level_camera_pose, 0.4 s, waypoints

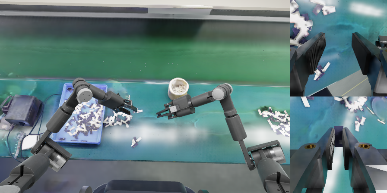R 84 1094 454, -69 73 2, -29 -29 91, 10. L -61 1098 475, 61 79 -2, 79 -61 11, 39. Camera 1193, 1 89 45, 100 -1 0
R521774364431573502471471591010 L485775369561579498579439511039

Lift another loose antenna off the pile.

R527781363467594501444479580000 L482782369528596499595472515041
